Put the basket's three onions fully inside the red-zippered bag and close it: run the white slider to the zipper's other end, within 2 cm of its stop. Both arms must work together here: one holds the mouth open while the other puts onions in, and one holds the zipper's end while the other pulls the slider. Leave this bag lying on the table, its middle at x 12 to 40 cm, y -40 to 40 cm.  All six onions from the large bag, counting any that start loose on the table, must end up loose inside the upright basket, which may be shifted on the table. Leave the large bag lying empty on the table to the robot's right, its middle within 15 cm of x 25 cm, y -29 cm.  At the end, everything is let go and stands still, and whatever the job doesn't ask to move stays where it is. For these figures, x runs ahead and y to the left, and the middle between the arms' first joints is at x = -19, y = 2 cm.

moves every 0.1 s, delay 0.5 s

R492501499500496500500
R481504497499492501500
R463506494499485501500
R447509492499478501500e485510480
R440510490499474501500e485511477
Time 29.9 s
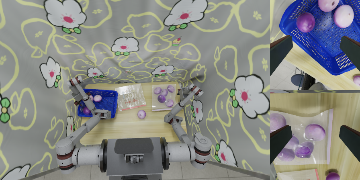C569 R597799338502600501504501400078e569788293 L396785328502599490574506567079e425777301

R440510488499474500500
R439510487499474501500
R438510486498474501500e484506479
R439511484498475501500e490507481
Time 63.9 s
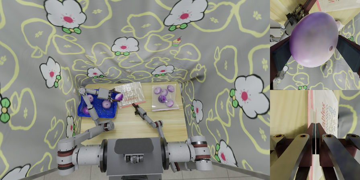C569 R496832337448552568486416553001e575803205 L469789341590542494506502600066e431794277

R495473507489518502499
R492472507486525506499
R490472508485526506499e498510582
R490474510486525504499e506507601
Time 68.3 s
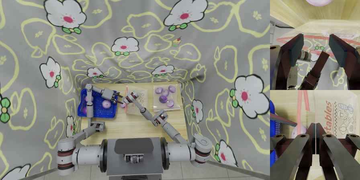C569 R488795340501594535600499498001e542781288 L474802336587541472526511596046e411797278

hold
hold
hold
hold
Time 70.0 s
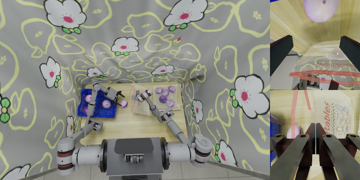C569 R505785341490594534599511499001e556782296 L474806335554581478534503594078e407792288

R503499501 L505505498508503514500
Re506498505 L502503499504501506500
Re506498505
hold
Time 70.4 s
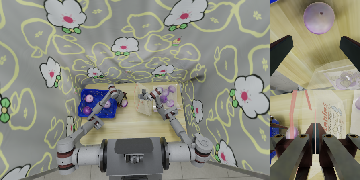C569 R514780342485593534599516498001e562781300 L477811333513599494541500591078e412786296

hold
hold
hold
L500510501500502500500
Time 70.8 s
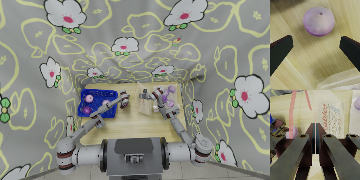C569 R514779341484593534599517499001e564781301 L478812332501600501544499590078e417783299

L500521502500504500500
L499535503500506501500
L499545502499507501500
L498538500499504501500e497516482
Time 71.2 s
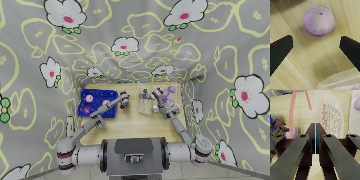C569 R514779342485593534599517499001e564781302 L478812332501600501544499590078e416783299

L498528500e503516480
L500518499
L496511501
L497503501500500500469
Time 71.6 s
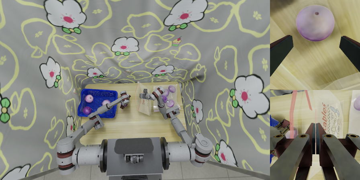C569 R514779342485593534599517499001e564781302 L479823334501600501550498587078e413785297

L499497500500500500469
L500496500500500500476e507503494
L500497500500500500476e508504493
L502499499500499499476
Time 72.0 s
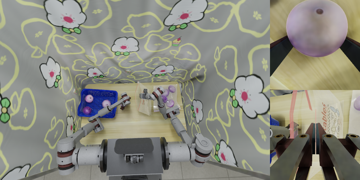C569 R514779342485593534599517499001e564781302 L478833335501600501552499585078e412790292

hold
hold
hold
hold
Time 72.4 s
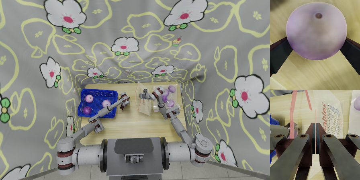C569 R514779342485593534599517499001e564781302 L477833335500600501552499586072e413790291

L499492500
L500483500
L501464500499499498490
L501448500498498497490
R494504499500500498499 L502447502497496494490
R489508499500500497499e499497503 L503451503496495492490
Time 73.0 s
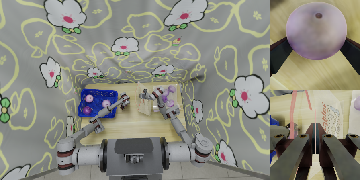C569 R514779342485593534599517499001e564781302 L477832335501600501551499586072e414790291

R484511500500500496499e497497503 L502461503495494486490
R482513501500500494499 L503469505495493481490
R482514500500500494499 L501470506493491477490e487504498
R483514499500500495499 L501466506492490474490e484505497
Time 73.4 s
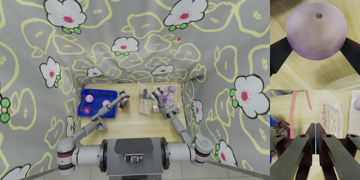C569 R514780341486593534599515499001e564781302 L477814334505600497548500588072e418787294

R484514499500500496499 L498473508492490475490
R484513499500499497499 L500480507492490476490
R485514499500499497499 L500487506491490475490
R486514499500500496499e496497501 L500492505490490474490e485520473
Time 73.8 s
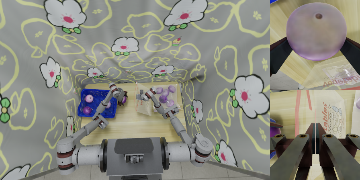C569 R508785342492594534600509498001e562780302 L478800336528596492540496591072e420786295

R487512499500500496499e497496503 L499496505490489475490e482521469
R489510501500500497499 L496499506490489476490
R494506500 L498500503493492482490
R498502499 L499501502495495489490
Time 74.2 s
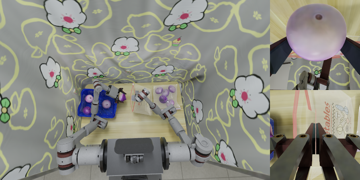C569 R501791342497594535600503499001e558780301 L478788339566574489523494597073e416791288

L500500501498498495490e488505493
Le486503498
L499502499
hold
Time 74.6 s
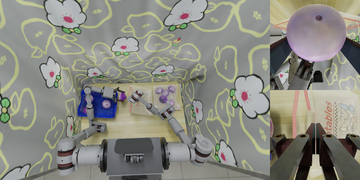C569 R497795341502594534600499498001e557779301 L478787341588546493507501600073e413798278

hold
hold
hold
L509505497
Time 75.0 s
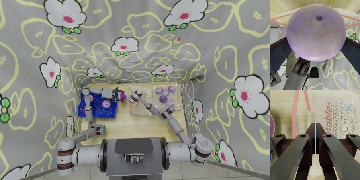C569 R497795341502594534600499498001e557779301 L478786341591542494506502600073e412799274

L518510493
L523520492
L525529494e493508483
L516533496e484508485
L505535497
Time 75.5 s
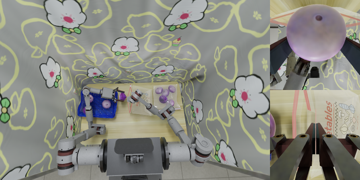C569 R497795341502594534600499498001e557779301 L479787341590542494505502600073e413800273

L512528498
L521522497
L528518496e499502496
L532516496e497502498
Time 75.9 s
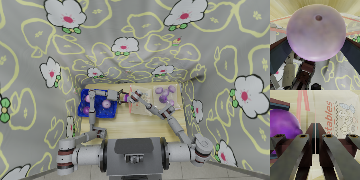C569 R497796341502594534600498498001e557779301 L488795340591542495505501600073e414802268

L526516496
L522512497
L512506499
L504501499e494500502
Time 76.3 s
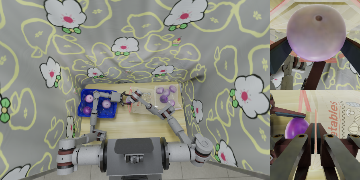C569 R497796341502594534600499497002e557779300 L494806339591542495505501600073e413804264

Le492500503
hold
hold
hold
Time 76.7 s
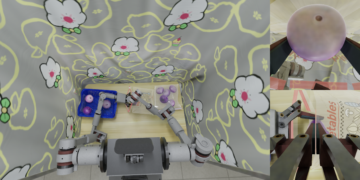C569 R497796341502594534600499497001e557779300 L504812338590542494506502600073e414804263

hold
L500500500500500500514
L500500500500500500506
L500500500500500500505
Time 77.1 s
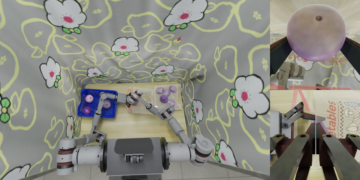C569 R497796341502594534600499497001e557779300 L505813338590542494506502600073e413804263

hold
hold
hold
hold
hold
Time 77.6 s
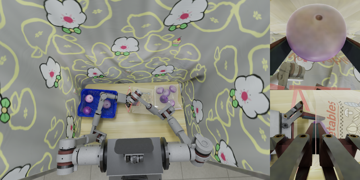C569 R497796341502594534600499497001e557779300 L505813338590542494506502600076e413804263

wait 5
L500498500500500496500
L499495501499500492500
L498491501499500485500
L498487501499500480500e489503491
L497490501498499485500e487502495
L496493501499500491500
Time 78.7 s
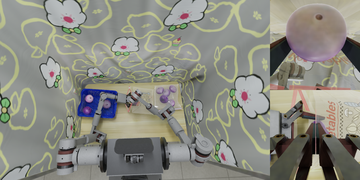C569 R497796341502594534600498497001e557779300 L505812338591541494506501600077e413805262

L499491500500500496500
L499491500
L500495500e492500502
Le492500503
